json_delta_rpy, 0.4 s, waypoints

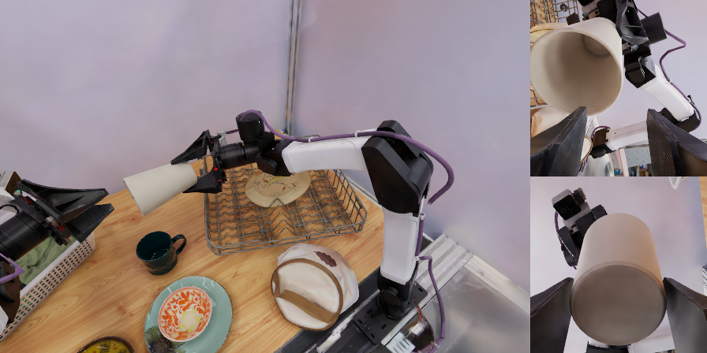R 424 -12 277, 41 90 -14, -28 -2 -96, 66. L 394 148 319, 43 -90 0, -23 -11 97, 45. Camera -47 89 684, 60 -41 -68, -57 -82 0

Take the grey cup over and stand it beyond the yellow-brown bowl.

{"right": {"position": {"x": -0.1, "y": 0.0, "z": -0.5}, "grip": 0.31}, "left": {"position": {"x": 14.8, "y": -68.2, "z": -5.1}, "rotation": {"roll": 0.4, "pitch": -0.2, "yaw": 0.3}, "grip": 0.55}}
